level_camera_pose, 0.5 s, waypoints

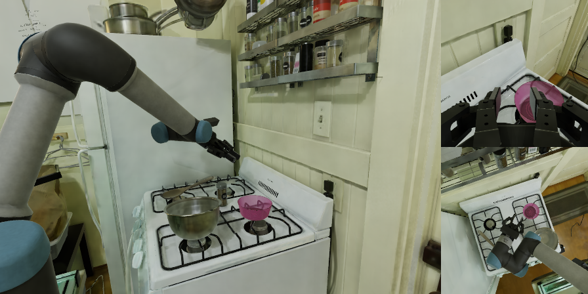R 39 221 832, 77 51 -38, -44 -1 -90, 35. Camera 437, -1 21 98, 100 4 0
R510555458577551462456499410035

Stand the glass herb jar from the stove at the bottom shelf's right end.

R492574472573550454447500415085
